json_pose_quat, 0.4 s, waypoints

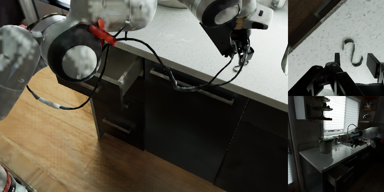R 775 -319 66, 20 -14 -97, 56 83 0, 43. Camera -10 -518 783, 50 38 -78, 60 -80 0
{"arm": {"position": [0.775, -0.319, 0.066], "rotation": [0.116, 0.293, 0.949, -0.035], "gripper": 0.043}}

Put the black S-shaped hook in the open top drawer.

{"arm": {"position": [0.788, -0.328, 0.025], "rotation": [0.134, 0.291, 0.947, -0.039]}}
